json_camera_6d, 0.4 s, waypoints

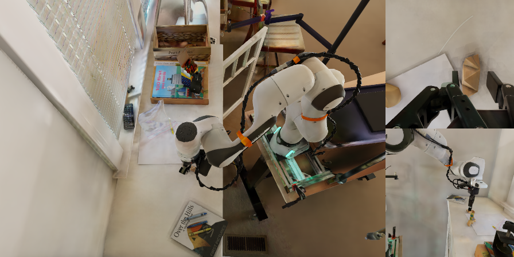R -11 163 1091, 3 45 89, -45 80 -39, 40. Camera 1080, 0 -46 -89
{"arm": {"position": [-0.011, 0.163, 1.091], "rotation": [0.894, 0.388, -0.225, -0.447, 0.804, -0.393], "gripper": 0.040}}

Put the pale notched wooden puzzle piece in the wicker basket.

{"arm": {"position": [-0.012, 0.169, 1.106], "rotation": [0.894, 0.399, -0.204, -0.448, 0.796, -0.406], "gripper": 0.040}}
